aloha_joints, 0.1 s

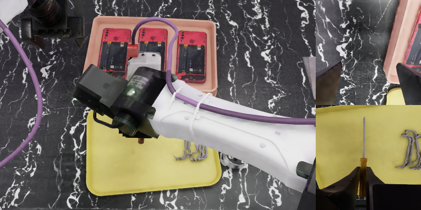R joints 61 111 93 -59 26 59, 240 27 109, 49 -2 -87, -3 -100 1, 10. L joints -10 122 109 -55 -5 -13, 465 235 98, 37 4 -93, 7 -100 -1, 90. Camera -6 -7 710, 44 0 -90, 1 -100 0
[-0.170, 2.133, 1.894, -0.967, -0.095, -0.224, 0.99, 1.058, 1.933, 1.631, -1.023, 0.447, 1.031, 0.12]

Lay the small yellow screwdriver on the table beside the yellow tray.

[-0.104, 2.039, 1.839, -0.961, -0.055, -0.137, 1.00, 1.115, 2.012, 1.677, -0.899, 0.544, 0.977, 0.00]
